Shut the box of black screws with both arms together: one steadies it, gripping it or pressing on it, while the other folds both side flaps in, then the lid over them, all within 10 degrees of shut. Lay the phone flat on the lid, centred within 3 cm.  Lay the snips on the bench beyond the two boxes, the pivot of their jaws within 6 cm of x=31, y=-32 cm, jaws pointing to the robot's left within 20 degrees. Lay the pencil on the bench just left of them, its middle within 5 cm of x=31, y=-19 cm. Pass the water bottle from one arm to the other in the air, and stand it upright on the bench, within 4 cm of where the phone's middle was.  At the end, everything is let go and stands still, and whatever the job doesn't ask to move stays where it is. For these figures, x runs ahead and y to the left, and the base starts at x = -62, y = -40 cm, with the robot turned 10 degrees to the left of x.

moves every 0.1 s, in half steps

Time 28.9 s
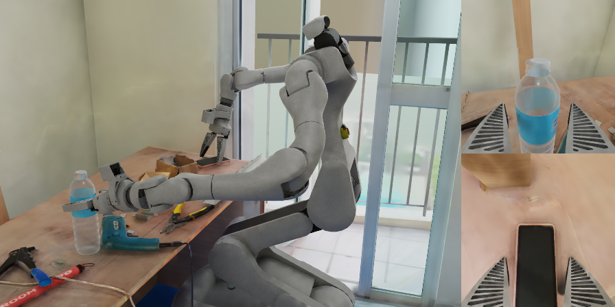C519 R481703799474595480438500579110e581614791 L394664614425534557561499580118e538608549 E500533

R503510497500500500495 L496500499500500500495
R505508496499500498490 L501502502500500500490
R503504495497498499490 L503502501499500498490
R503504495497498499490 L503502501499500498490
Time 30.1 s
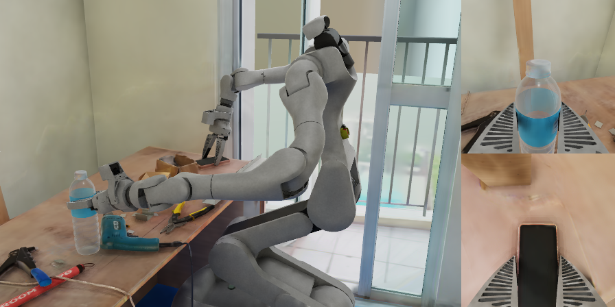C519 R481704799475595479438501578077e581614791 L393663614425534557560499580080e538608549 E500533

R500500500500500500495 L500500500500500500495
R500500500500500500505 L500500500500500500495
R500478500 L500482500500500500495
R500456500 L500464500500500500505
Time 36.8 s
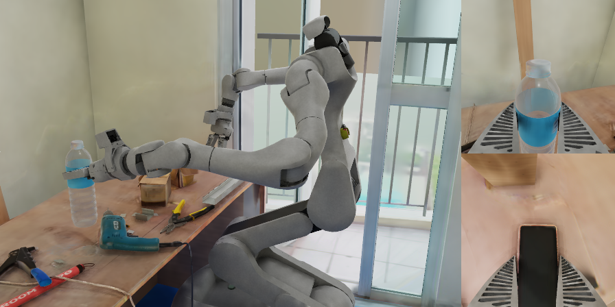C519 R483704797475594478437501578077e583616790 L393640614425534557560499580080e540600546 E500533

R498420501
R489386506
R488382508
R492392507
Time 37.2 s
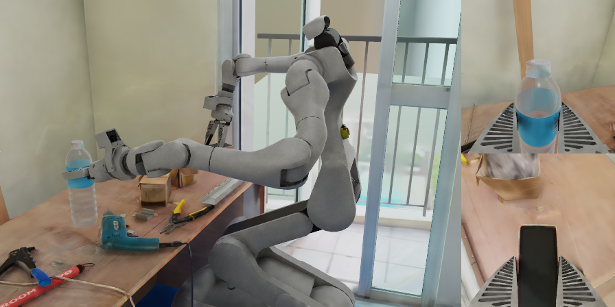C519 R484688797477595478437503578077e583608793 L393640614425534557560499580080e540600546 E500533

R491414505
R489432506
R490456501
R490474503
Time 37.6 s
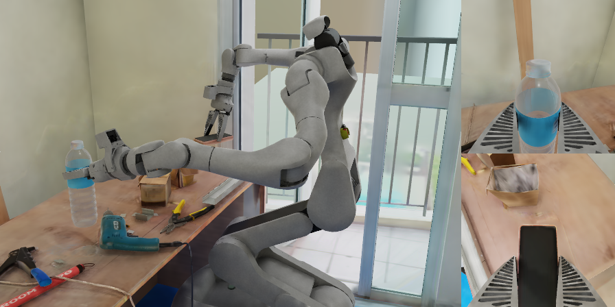C519 R484677798476595478437502578077e583604795 L393640614425534557560499580080e540600546 E500533

R492484500
R492484500
R492486500
R492486500
R494490500
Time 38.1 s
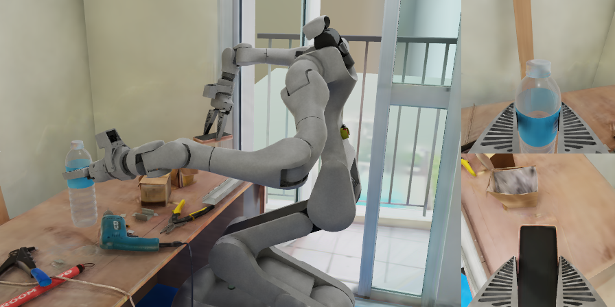C519 R483676798476595478437502578077e583603795 L393640614425534557560499580080e540600546 E500533

R497492499
R498496501
hold
hold
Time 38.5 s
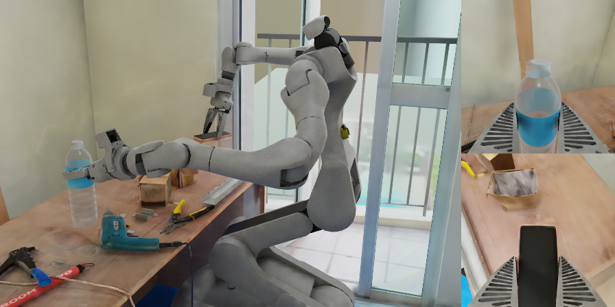C519 R483675798475594478437501578077e582604795 L393640614425534557560499580080e540599546 E500533

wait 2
R487500471500494500490 L504498513500502500500
R471500442502488499490 L507494527500506500500
R457504403501482497490 L511492547500510500500
R441496378500478500490 L515488560500514500500
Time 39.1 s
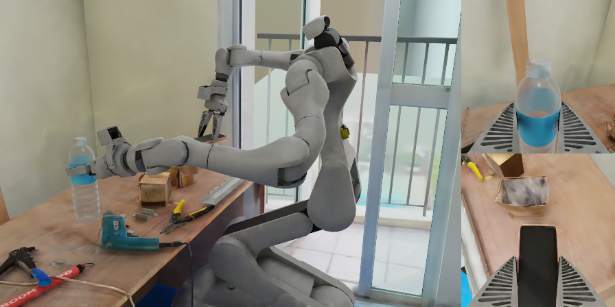C519 R477675785478595477431501572077e574607794 L395639620428534560564499577080e538599546 E500533

R429490367501476502490e414516485 L519484574500518500500
R427490368501474502490e407502485 L519482580500518500500
R421480376503476503490 L520480582501518502500
R422480378503476503490 L520478582501520502500
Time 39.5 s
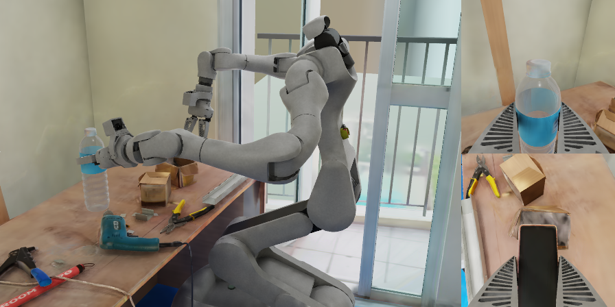C519 R466675763482595475421501562077e559610791 L398637634435535568572499570080e534596547 E500533

R429486369501476502490 L520476582501520502500
R431486373503476501490 L515472579499518503500e466496511
R432490370503476501490 L517472581501518502500e464502511
R430490371503476501490 L515470579501518502500
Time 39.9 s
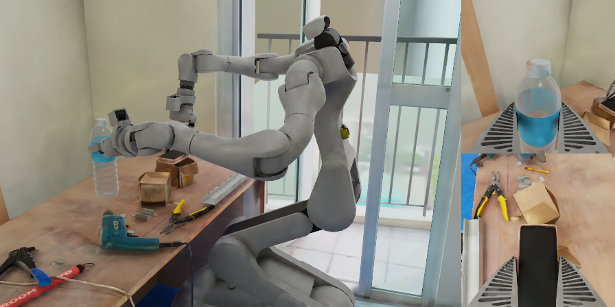C519 R450673734487595472411501546077e537608780 L404634652446535577581498558080e526595549 E500533

R434494370502474499490e401470431 L513472574501518502500
R435494367503474501490e404464421 L510470566499516504500
R440488383503478501490 L506470553499512504500e473518513
R450494396502478499490 L506472546501510504500e477532514
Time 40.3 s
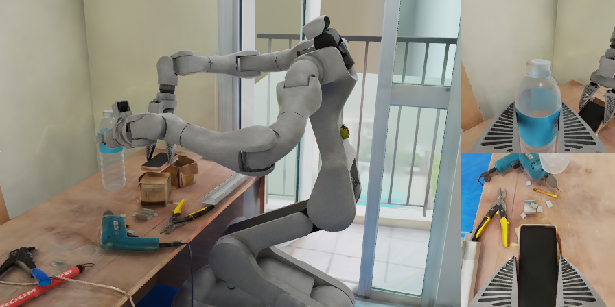C519 R438671711491595471405501533077e520603766 L407631664454535582587499549080e520593551 E500533

R470510426502484499490 L505476536503508501500
R481522454503490501490e475482466 L502484527501506502500
R492540482504494501490e490488488 L500492513
R495542497 L499496503e499522504
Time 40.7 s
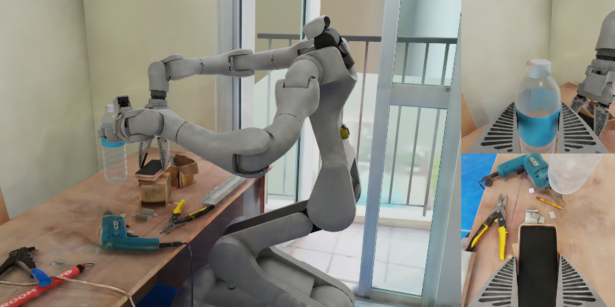C519 R433675702492595471404500527076e515601759 L407629669457535583589499546080e517596553 E500533

R503540501 Le501526504
R511538501
R509528501e500492506
R507520502e498486507
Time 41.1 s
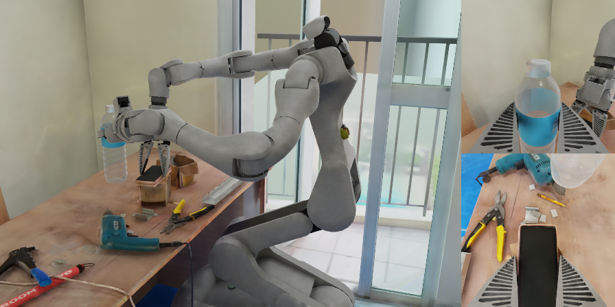C519 R434680702493595471404501527076e515601759 L408629669457535583589499546080e517598553 E500533

R500504506
R502508508
R506510506
R506510505
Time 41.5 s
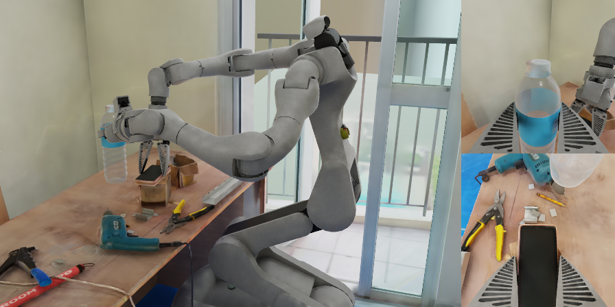C519 R434680702493595471404500526076e515600759 L407629669457534583589499546080e517598553 E500533

R503506503
R503504501
hold
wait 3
R503502501499500498532
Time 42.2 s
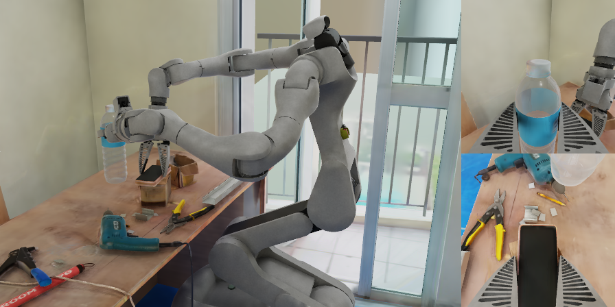C519 R434680702493596472403500526076e515600759 L407629669457534583589499546080e517598553 E500533

R503502501499500498532
R500500500500500500521
hold
hold
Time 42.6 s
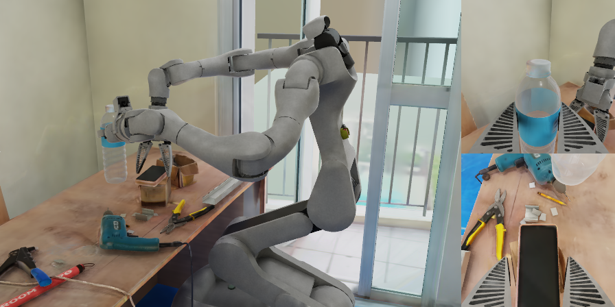C519 R434680702493596471403501526106e515600760 L407629669457534583589499546080e517598553 E500533

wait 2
R500472500
R500444500
R503428503492514509500
R505424509485526517500
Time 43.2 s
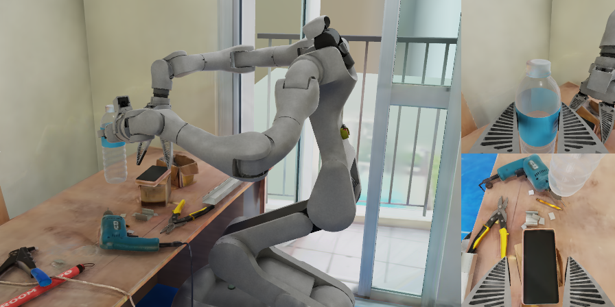C519 R435672702491595471404499529106e515597762 L407629669457534583589499546080e517598553 E500533

R514442519478536524500e573534586 L504500513
R522464523475542527500e593568576 L506500527e494520508
R527472531477544526506 L512500546e489524512
R534484529476542524506 L514498558
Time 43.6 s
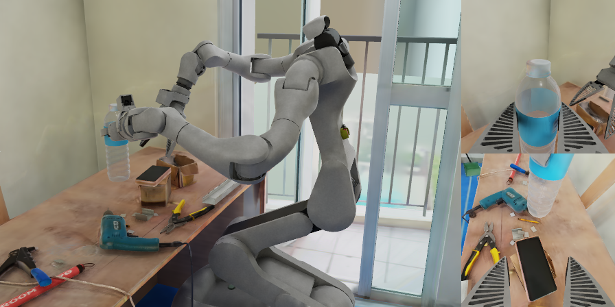C519 R436658705458582461420486558110e534611775 L409629675457535583589500546080e516602555 E500533

R542492520474542525505 L520494569
R545498517474542523500 L521492575
R543498516475540520500 L523492579
R536490516476540522500 L521490579
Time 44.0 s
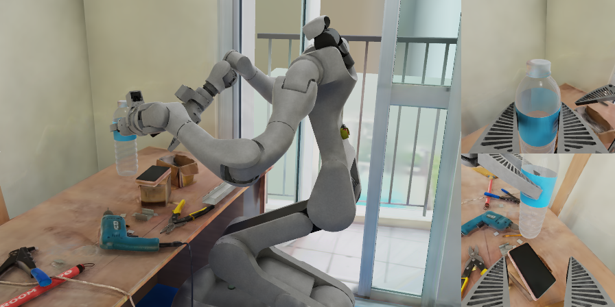C519 R441653710432564466444485582112e556633771 L414630690457535583589500546080e511606559 E500533

R537486509472540525505 L521490579
R535482506470540526505e649570447 L520488578
R531478513472542525500e649544455 L520488571
R529472520474542525500 L519490567e473536540
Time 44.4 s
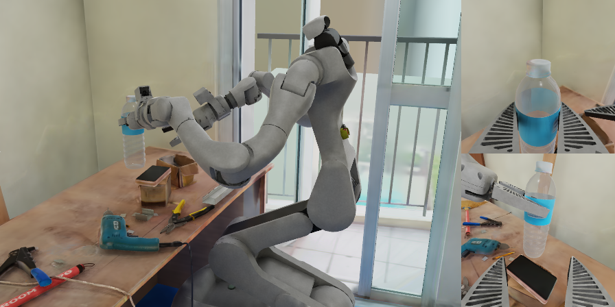C519 R446649710415546475468492594116e579646761 L417630703457535583589500546080e505610565 E500533

R514470523478536524500 L516492556e478532536
R506474511481528519500 L513494548
R489478499488516510500 L508496533
R472476498493508504500 L506496525
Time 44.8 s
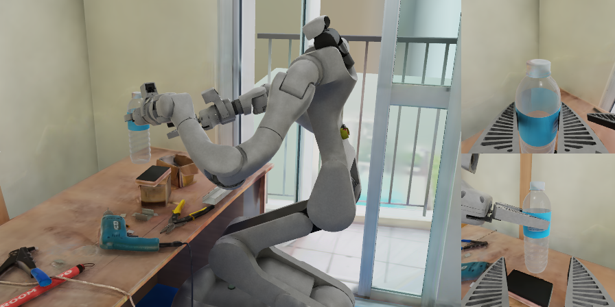C519 R447643713406532489489501599116e594650751 L420629713457535584589499546080e501615571 E500533

R476480503 L502500512
R491490499 L499500504
hold
hold
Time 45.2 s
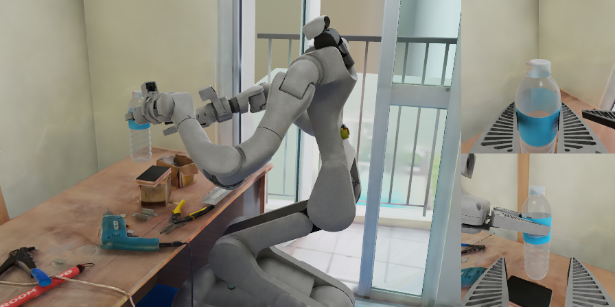C519 R444641713405531490490502600116e590652749 L421628715457534584589499546080e500616572 E500533

L498504501
L498504501
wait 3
R475508495
R451516492
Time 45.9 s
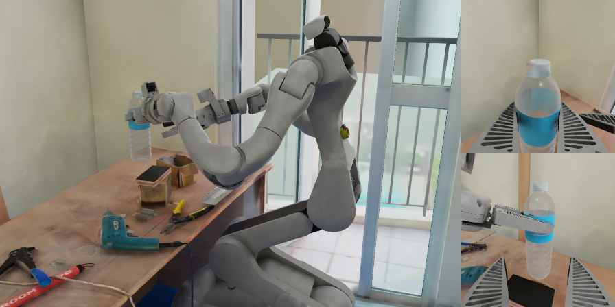C519 R441643712406532490490502599116e587652748 L421628715457534583589499546080e500616572 E500533

R426514498
R416514499
R423510501
R434504502
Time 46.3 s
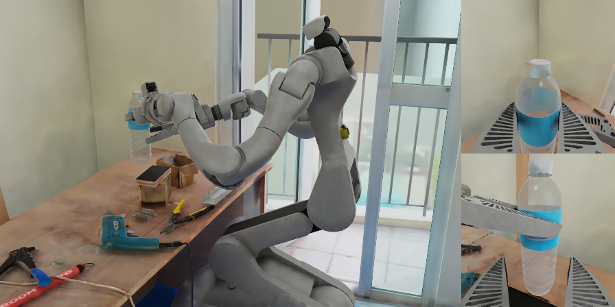C519 R427648710406532490490502599116e577652747 L421628715457534583589499546080e500616572 E500533

R450500501
R463498501
R473498502
R478498503
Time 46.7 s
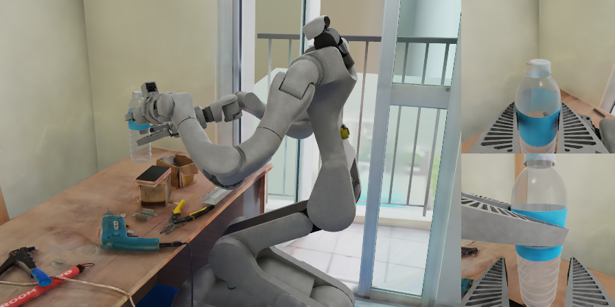C519 R421649710406532490490502599116e572652746 L421629715457534583589499546080e500616572 E500533

R488496502501500504495
R494494502501500504495
R497496505503500501492
R499498504502500499492
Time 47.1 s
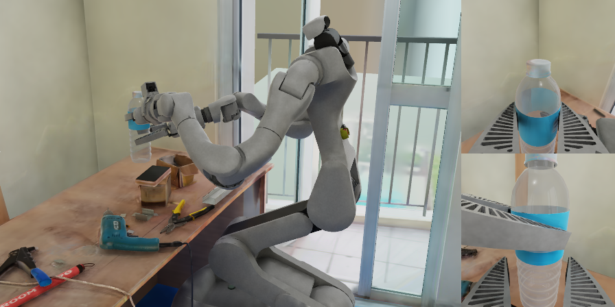C519 R419649710406531490490502599107e571652746 L421629715457534583589499546080e500616572 E500533

R499500504502502499492e502502493
R499498504501502502492e504502492
R499498504501500502492
R501500502500500500492
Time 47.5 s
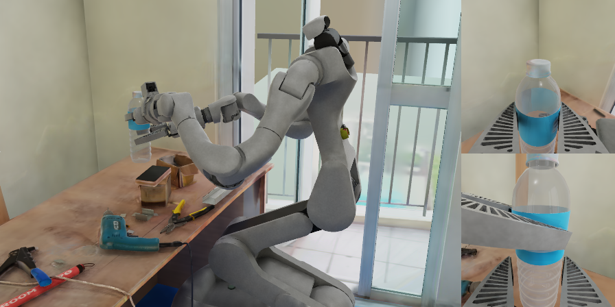C519 R419649710405531490490501599093e571652745 L421629715457534583589499546080e500616572 E500533

R499498504500502500492
R499498504500502500492
R499498503500500500492
R499498503500500500492
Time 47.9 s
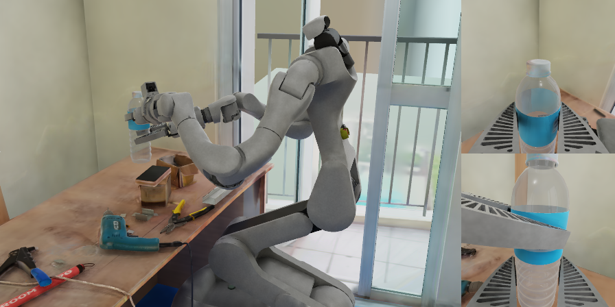C519 R419649710405531490490501600082e571652745 L421629715457534583589499546080e500616572 E500533

R499498503500500500492
R499498503500500500492
R499498503500500500495
R499498503500500500495
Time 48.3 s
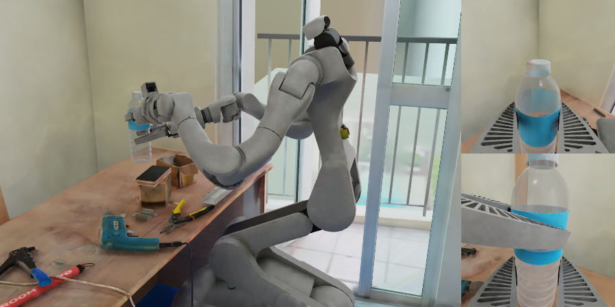C519 R419649710405531490490501600080e571652745 L421629715457535583589499546080e500616572 E500533

R499498503500500500506
hold
hold
hold
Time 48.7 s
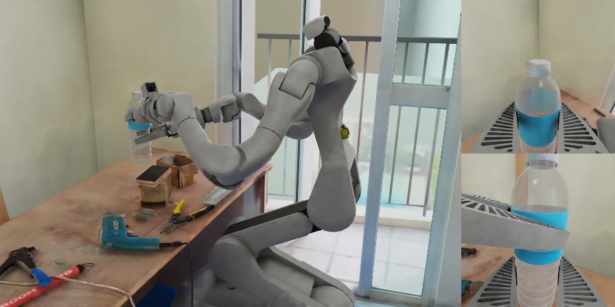C519 R419649710406531490490501599080e571652745 L420629715457535583589499546080e500616572 E500533

L502500499500500500540
L502500499500500500540
L500500500500500500525
L500500500500500500505
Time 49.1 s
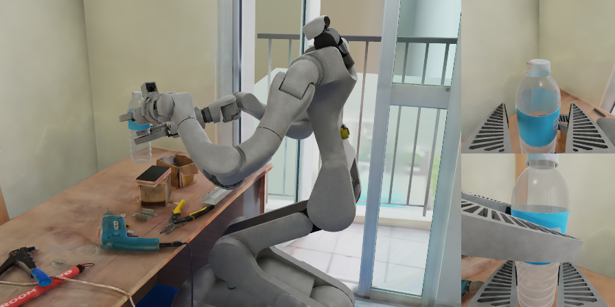C519 R419649710406531490490501599080e571652745 L420629715457535583589499546118e500616572 E500533

hold
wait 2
L513490475
L526480450
L544486427497504499500
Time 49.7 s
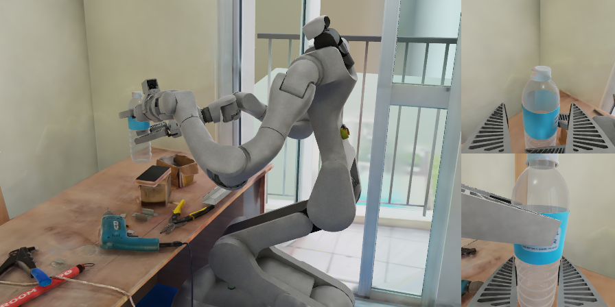C519 R419649710406531490490501599080e571652745 L422624710456533583588500547118e503614568 E500533

L555496415493508498500
R517500526498504501500 L556528417482516497500
R535502552498506501500 L557558423475526495500
R559512580500510500500 L549578415465534496495
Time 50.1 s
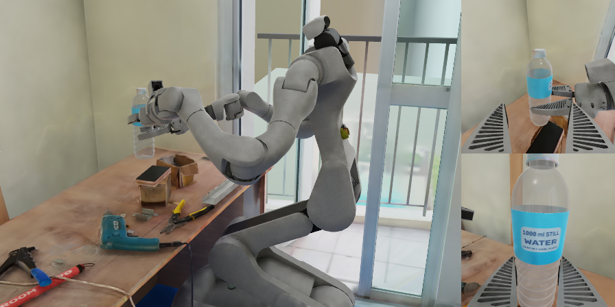C519 R423647718405530494494502600080e577652748 L434628691469544584594504533118e514601556 E500533

R574516596501512497500 L547592410460540498495
R582522602501512497500 L544590406458542499490e492432494
R584524601501512497500 L544588406458542499491e482454503
R586526601501512496500e609480506 L541574412462542499490
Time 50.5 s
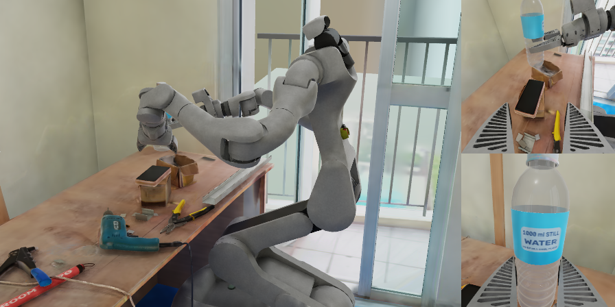C519 R435647739404529502503501600080e594649754 L444646675492565575600507505105e513589554 E500533

R586526599499512496500e605478494 L537568411463542501494
R584526599499512496500 L533566412461540502492
R585526603501512496500 L531564417463540503495
R584526599499512496500 L523566447474532504495
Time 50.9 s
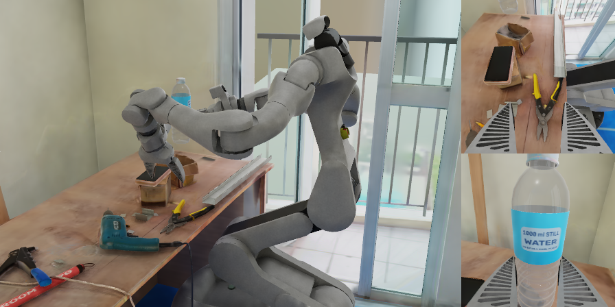C519 R453648765405529513514501599080e615643753 L454666655513585551596503471094e506584557 E500533

R583526598497512497500 L520578471482524502500
R580540594497512497500 L518586497489514499500
R578554595498512494500e565474461 L504580513497506503500
R569580587499508496500e552482458 L504568520
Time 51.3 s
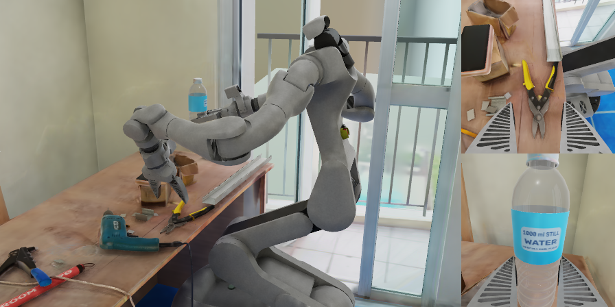C519 R466652782407530519521502598080e628637748 L457681654517588544593501462092e503589560 E500533

R559598580 L511556513
R550608566 L504530507
R543602556 L503512501e492488502
R525594526 L497504499e492482502
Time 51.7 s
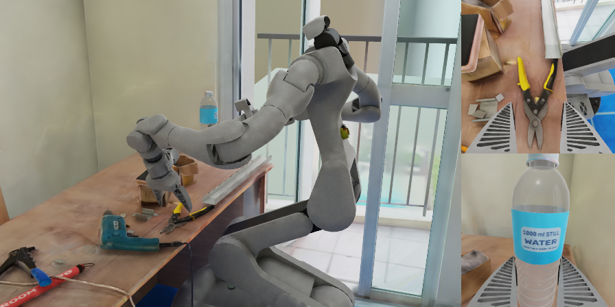C519 R477672799407530522524501597080e633636743 L459689656518588543593500462092e501592561 E500533

R511590496 L487490500
R500562487 L494494502
R498544486
R497534482
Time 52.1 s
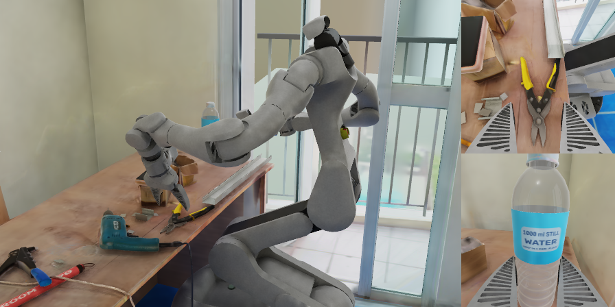C519 R478682801407530522524502597080e631638741 L458688656517588544593501462092e501590561 E500533

R496530480
R496522480
R498516480 Le496488501
R498512480 Le496488501
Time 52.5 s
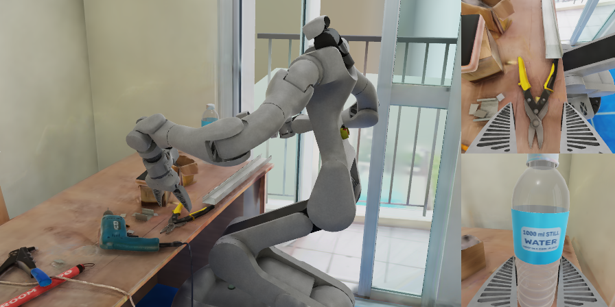C519 R478684801407530523524502597080e630639741 L459689656518588543593500462092e501590561 E500533

R497512478 L491492499
R497514478
R498514480 L504504501
R498508488 L504504501
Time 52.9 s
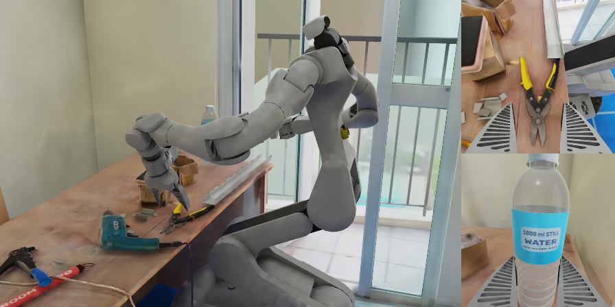C519 R477685799407530521523502597080e630639741 L458688656517588543593501462092e501589561 E500533

R500504492
R500502494
hold
hold
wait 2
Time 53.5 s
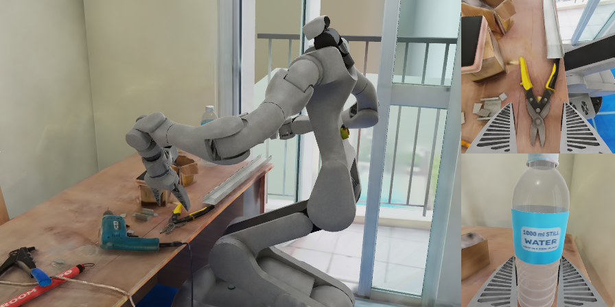C519 R477685798407530521523502597080e630639741 L458688656517588544593501462092e501589561 E500533

R500502500500500500540 L506520513
R500502500500500500540 L513540527500502500500
R500502500500502500524 L515552529
R500502500500502500505 L512554526
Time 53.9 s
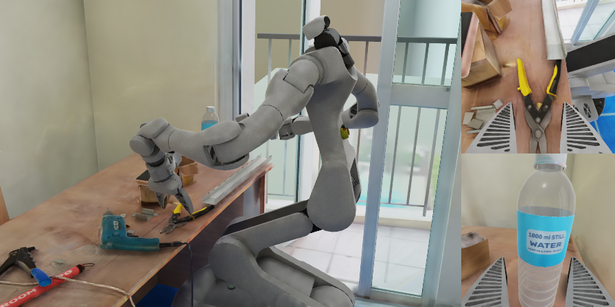C519 R477685798407530521523502597118e631638740 L461695661517588544592501461092e499594563 E500533

R528492495 L507544517
R553482490 L506534513
R581472491 L502526508
R594468491502500499500 L503522503e488500508
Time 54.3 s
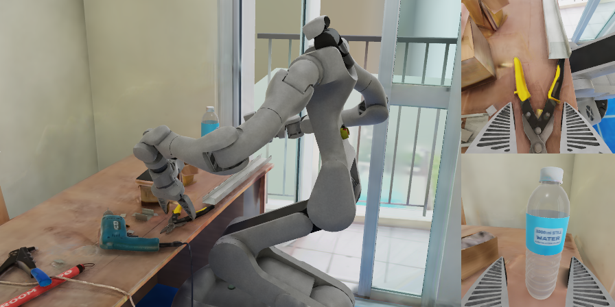C519 R488682793407530520522502598119e639632736 L463702664518588544592501461092e498597565 E500533

R578468475501494497500 L499514498497500499493e489492506
R559466462501490497500 L489498497498498501493
R535454437501480497500 L491498499498498501486
R520446416501472496500 L499502498500500500486
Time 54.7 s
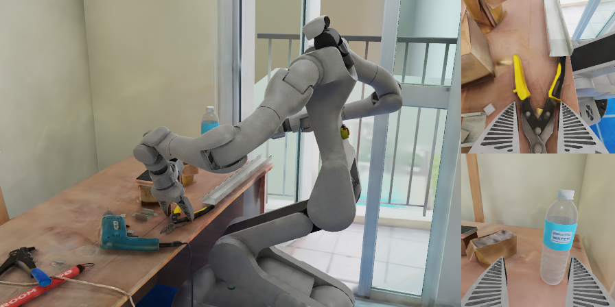C519 R497675781406532509510502599119e649621734 L462702664518588543592500461075e497597565 E500533

R512440400501468496500 L500500500500500500486
R513442393500466494500e527448519 L499502498500500500486
R511446402501466496500 L499502498500500500486
R510452413501470496500 L501502497500500500486e496488501
